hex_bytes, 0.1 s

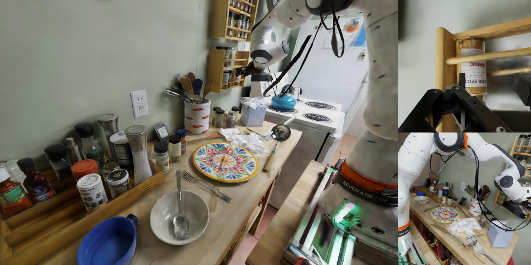R 286 128 1117, -36 49 79, -92 -3 -40, 62. Camera 408, 2 46 89, 100 -4 0

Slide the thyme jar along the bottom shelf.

7F47E08138377F18264CE
